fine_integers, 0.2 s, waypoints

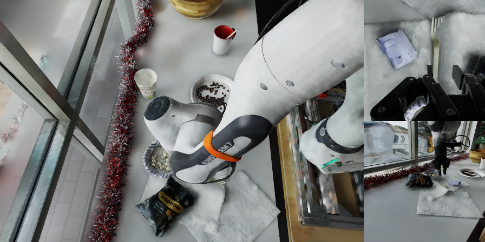R 417 110 82, -33 10 -94, 28 96 1, 37. Camera 451 331 851, 4 -46 -89, -100 -9 0
41741,10969,8196,-3871,-27686,-784,3685

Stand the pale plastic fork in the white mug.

42283,10863,7749,-4016,-27628,-728,3617
